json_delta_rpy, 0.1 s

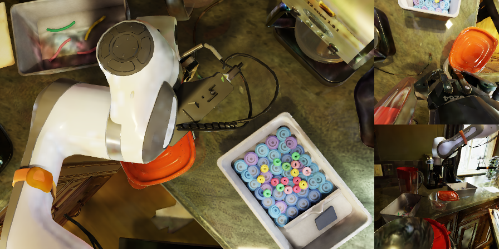R 571 -47 140, -3 1 -100, -72 69 3, 23. Camera 468 -213 999, 5 16 -99, 6 -99 -16

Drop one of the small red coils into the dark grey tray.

{"arm": {"position": {"x": -9.0, "y": -11.7, "z": 0.2}, "rotation": {"roll": 0.0, "pitch": -0.2, "yaw": 0.8}, "grip": 0.27}}
